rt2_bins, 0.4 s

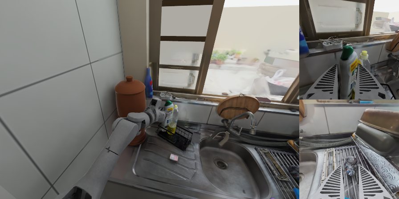R 371 -751 87, 77 -36 -53, -43 -90 0, 43. L 715 -89 244, 78 -53 -34, -56 -83 1, 56. Base. Camera 57 25 700, 87 -1 -50, 0 -100 0

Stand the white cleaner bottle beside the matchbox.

0 95 152 169 129 129 142 162 131 129 127 129 128 130 191 128 128 128
